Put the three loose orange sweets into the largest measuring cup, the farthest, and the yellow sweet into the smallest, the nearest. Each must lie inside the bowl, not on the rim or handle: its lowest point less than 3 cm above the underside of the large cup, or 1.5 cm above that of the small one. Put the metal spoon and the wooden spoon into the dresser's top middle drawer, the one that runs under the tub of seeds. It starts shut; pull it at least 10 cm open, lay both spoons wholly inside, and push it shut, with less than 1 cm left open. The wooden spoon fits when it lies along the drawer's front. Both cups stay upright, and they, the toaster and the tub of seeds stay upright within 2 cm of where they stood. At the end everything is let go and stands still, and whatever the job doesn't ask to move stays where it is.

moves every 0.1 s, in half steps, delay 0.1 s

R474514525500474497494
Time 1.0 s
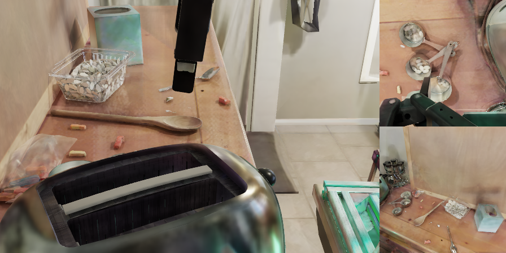C528 R502552371487599509499509400088e631475371

R448526549500448494494
R423540573501428492489
R409550585502420487495
R403550587504414486490
R399548585504412486495
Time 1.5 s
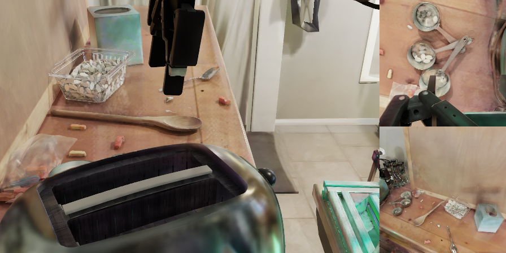C528 R494558382487599504537509408076e621471376

R402546585505412488489
R408544586505412488493
R414544588507412486489
R420544588508410488494
R422550594507416489488
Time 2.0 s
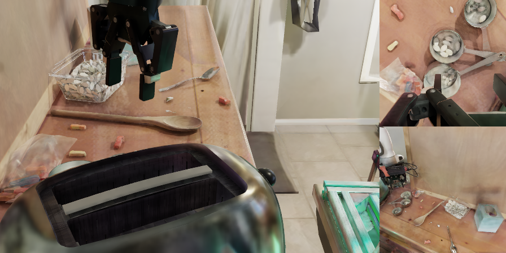C528 R481567397493600500581505441059e599465381

R425556600505422490493
R433572616504436492487
R438584631502448493493
R457596641503456495485
R470604648503458495492
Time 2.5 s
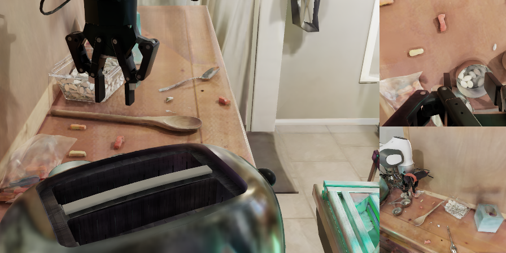C528 R474580417498600500598502478043e579465383

R479576609503472497493
R481544568502482499500
R479514531500492500500
R478496511
R480490507
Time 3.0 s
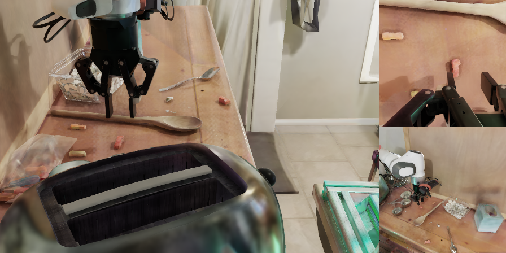C528 R473591430501600501599499489037e565467383

R484492506
R488496505
R495500504
hold
hold
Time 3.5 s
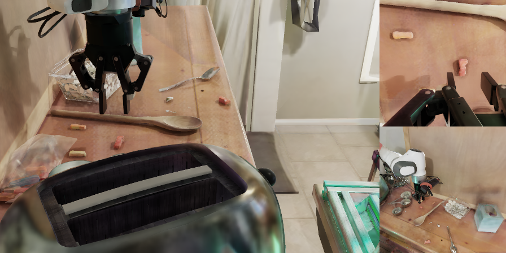C528 R471590431499600501600501490037e565467383

hold
hold
R502498496
R500498497
R500498497
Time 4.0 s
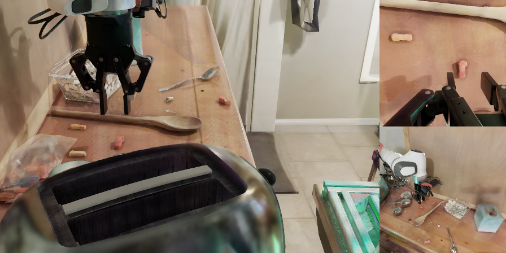C528 R471590431500600501600500490037e564468383

hold
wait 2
R505530493
R508562488
R507580489
R505588496
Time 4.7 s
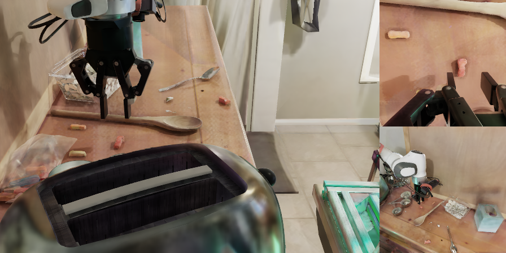C528 R472594429501600499599499490037e562468383

R501574502
R501556504505498503500
R500536506504498505500
R500524503504500505500
R500514503502500506500
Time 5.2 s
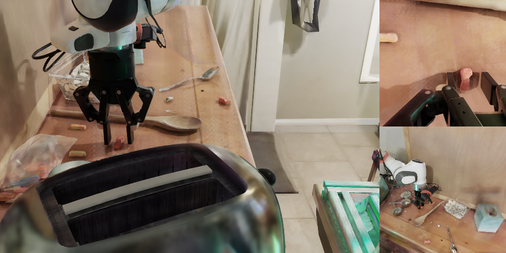C528 R472604429502600499599498490037e555471383

R500508503504500505500
R500506503504500505500
R500506503504500505500
R500504503504500505500
R500504503504500505500
R503504500503500503464
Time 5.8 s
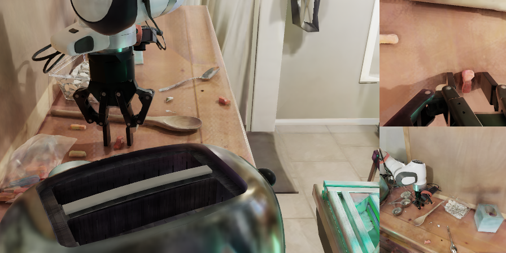C528 R472605430501600500599499490037e555471383

R504504499503500503464
R503502497501500502466
R507502496500500500476
R507504496500500500486
R506502498500500500490
